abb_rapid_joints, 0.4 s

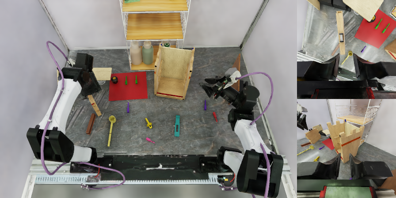R joints -12 59 25 37 -55 2, 312 -219 232, 71 70 5, 70 -72 0, 30. L joints -7 78 75 -64 -15 -32, 287 297 187, 42 20 -88, 47 -88 2, 45. Camera -189 12 955, 50 2 -87, 0 -100 -3
T_ROB_R: MoveAbsJ [-11.9,58.9,24.8,36.6,-55.1,2.0], vmax, fine, tool0;
T_ROB_R: g_MoveTo 29.7;
T_ROB_L: MoveAbsJ [-6.9,77.8,75.2,-63.7,-15.3,-31.9], vmax, fine, tool0;
T_ROB_L: g_MoveTo 44.9;

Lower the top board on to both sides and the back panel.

T_ROB_R: MoveAbsJ [-12.1,58.2,25.9,35.5,-55.2,2.4], vmax, fine, tool0;
T_ROB_R: g_MoveTo 30.0;
T_ROB_L: MoveAbsJ [-3.7,79.3,76.8,-67.2,-14.0,-30.8], vmax, fine, tool0;
T_ROB_L: g_MoveTo 46.0;
